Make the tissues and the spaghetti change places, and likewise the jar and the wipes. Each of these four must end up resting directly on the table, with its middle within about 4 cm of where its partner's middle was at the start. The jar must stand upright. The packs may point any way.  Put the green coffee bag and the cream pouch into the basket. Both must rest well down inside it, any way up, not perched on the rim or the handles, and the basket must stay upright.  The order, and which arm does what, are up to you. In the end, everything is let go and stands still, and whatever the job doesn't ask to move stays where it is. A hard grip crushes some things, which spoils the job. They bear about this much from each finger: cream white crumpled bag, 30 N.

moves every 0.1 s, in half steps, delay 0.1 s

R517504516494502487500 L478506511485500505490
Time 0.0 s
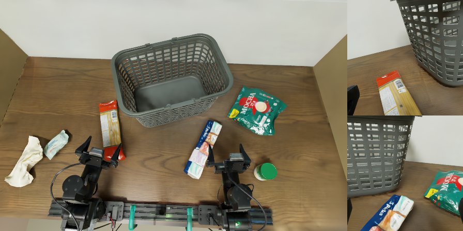C568 R553674291500510599600493501104 L440675296518511598596522480105

R534508532488502474500 L456512521472500510490
R543514540483500463500 L446504522463504515495
R536510537482494459500 L458474519470514517500
R529492535487490456500 L463466517474520518500
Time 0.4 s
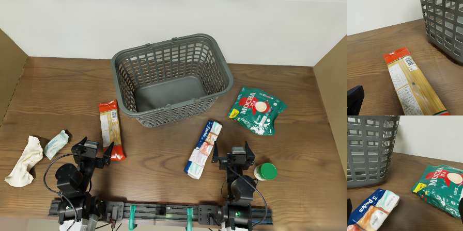C568 R561680296507521598598479497104 L429683298510538592596519482096

R531480535491490455500 L461470518475522520500
R534478530490490453500 L455474517473522522500
R537478527490490453500 L449472517474520524500
R536476525492490452500 L443472519474518526500
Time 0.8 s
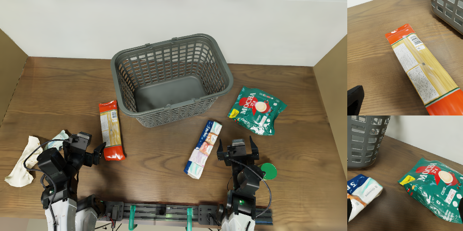C568 R566682299510529595593462502104 L422686299512558580595517473096

R536474525492490450500 L437472520475518528500
R537476520490490451500 L431476522475516528500
R541476519490490451500 L425482522473514529500
R541480517488490451500 L421484523471512527500
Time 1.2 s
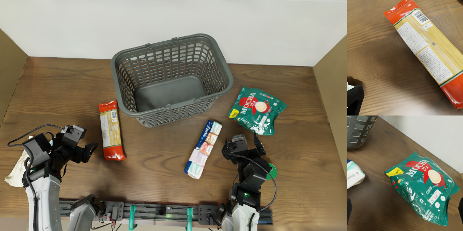C568 R573682302515536592580441510104 L413687299513578561591515461096

R540484515486490452500 L419486522469512528500
R540484515486490452500 L416490520467512529500
R544484514486490454500 L414490519466510527500
R546484514485490455500 L411494518464510527500
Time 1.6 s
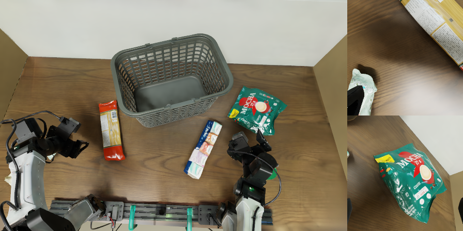C568 R579684303519542589565427520104 L403689301510591540587512452096

R546486514482490453500 L409494518464510525500
R546484516482490453500 L411496516464510525500
R551484516484492453500 L409498516463508523500
R539482513490494465500 L431494512477506519500
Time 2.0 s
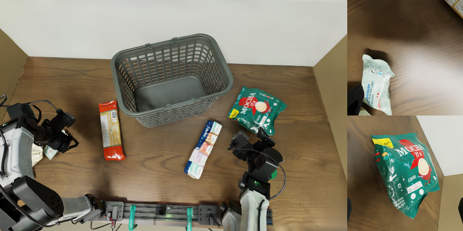C568 R584686304522548585551420532104 L393691302505598519584507446096

R539482512490496467500 L435494513478506519500
R539480513490496467500 L440492509477506515500
R541482513489498470500 L439494514477506515500
R534482509493500477500 L453496512487504512500
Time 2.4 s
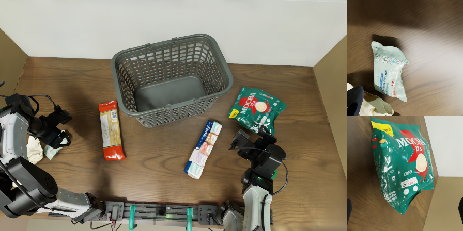C568 R588687305526550582538416540104 L385692303499600503582503442096

R529480508494500479500 L459492510489502512500
R529480508494500481500 L461490509490502509500
R530480510497500482500 L460492512490502509500
R530482510497502484500 L464496511490504507500
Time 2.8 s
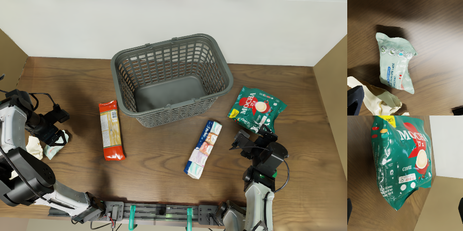C568 R591688305528552580529415545104 L381692303496600494581500441096

R528482511497502484500 L464494511490502507500
R528478511497502484500 L464494511490502509500
R528476511499500484500 L465494510492502509500
R524476510500502487500 L473494508496502507500
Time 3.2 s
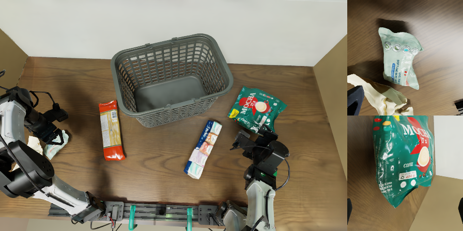C568 R592689305530554579524416548104 L378693304494599487580497440096

R521478508502502491500 L479492508
R519476509504504493500 L482492509
R517478509505504494500 L484492509
R515478510503504495500 L486492508
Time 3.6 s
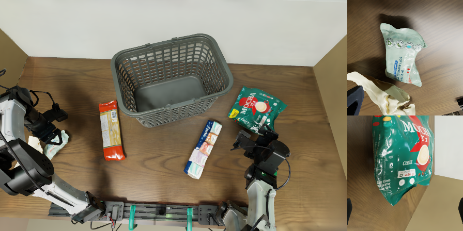C568 R593689305531554578522416549104 L377693304493599486580497440096

R515478510503504497500 L486492508
R512480507 L488494508
R507492502 L493498504
R504498501
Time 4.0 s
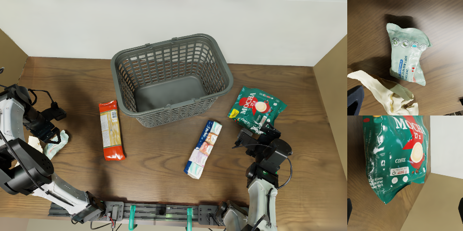C568 R595686307533552579521415548104 L375692305491599487579499439096

hold
hold
hold
hold
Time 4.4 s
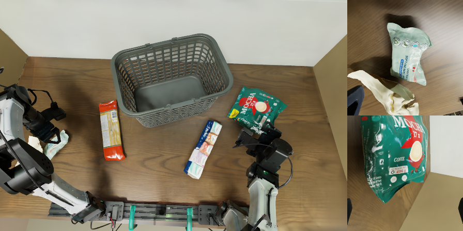C568 R595686307533552579521415548104 L375692305491599486579499439096

hold
R509524508502498499500 L495520497496500501500
R519548515504498499500 L490540495493502504500
R523574522504496499500 L488560489489504505500
R512598519499492502500 L492574481485504506500
R500598513495490506500 L497572476485504505500
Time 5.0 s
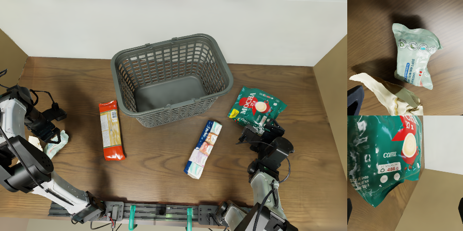C568 R602689312537545581518411542104 L373697306488598485579500439096

R498588521501490504500 L499570475486502502500
R499576532506488500500 L501568475490502501500
R496576530502490501500 L501562477490502501500
R495556533503490503500 L503558474491502498500
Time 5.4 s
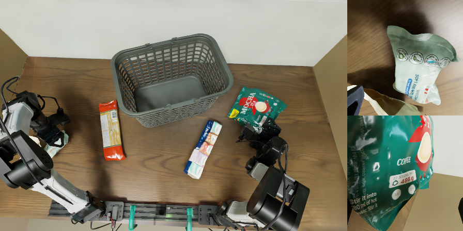C568 R606701318536542583516409539104 L371707304486597482578500438096

R497524540508490500500 L503550476494500500500
R498506542512490499500 L505544476493500498500
R494508535510490499500 L506538477493500498500
R486510523507490502500 L507530481
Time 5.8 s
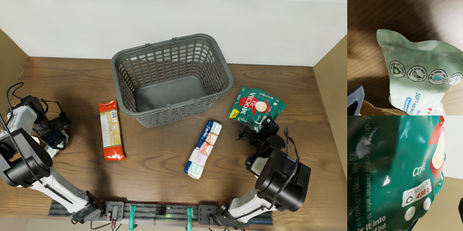C568 R609707323537537585514407535104 L370713303485597480578499438096

R483508522505490503500 L507528481
R483504522505490503500 L507528481
R484502523506492500500 L507530481
R484502523506492500500 L508530479
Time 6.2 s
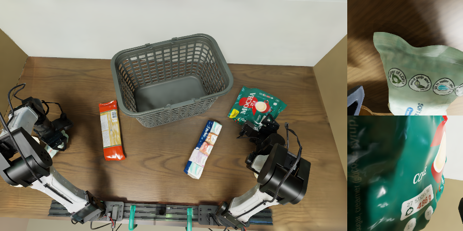C568 R610707326536535586513406533104 L370716302485597480578500438096

R482504524505492503500 L509530481
R484502523505492503500 L509528481
R480502518505492503500 L509524483
R477502513502492501500 L509520483
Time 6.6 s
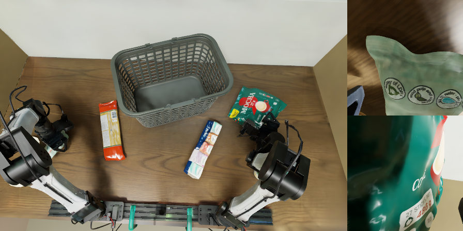C568 R611707328536534587512406531104 L370718302485597480578499438096

R476502511502492501492 L509516483497500497492
R476502509502492501492 L510516485497500497492
R478502509502492501484 L510516485495500497484
R478500509502492501484 L507510490498502499484
